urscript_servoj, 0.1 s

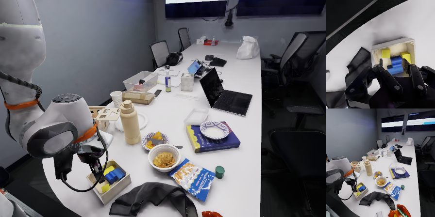R joints -7 12 8 -175 12 189 21, 268 -6 109, 1 1 -100, 53 85 1, 52. Camera 27 -415 645, 76 38 -53, 42 -91 -5
servoj([-0.1166, 0.2116, 0.1427, -3.0600, 0.2041, 3.2995, 0.3667])
rq_move(104)

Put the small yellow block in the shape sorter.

servoj([-0.1045, 0.3048, 0.1273, -3.0225, 0.2086, 3.3475, 0.3566])
